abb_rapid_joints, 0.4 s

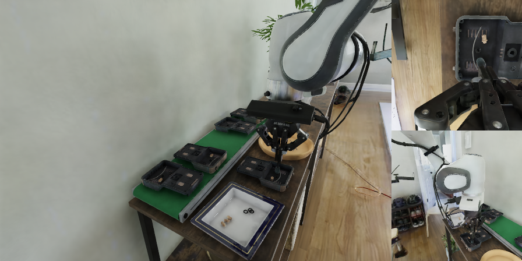R joints 11 17 -18 -136 10 152 74, 500 -69 62, -1 0 -100, 100 0 -1, 5. Camera 380 463 390, 55 -73 -42, -82 -57 -7
MoveAbsJ [10.9,16.9,-17.9,-135.6,10.4,152.2,73.7], vmax, fine, tool0;
g_MoveTo 4.8;

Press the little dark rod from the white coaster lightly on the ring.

MoveAbsJ [11.6,12.6,-19.3,-135.9,7.4,148.7,75.2], vmax, fine, tool0;
g_MoveTo 0.3;
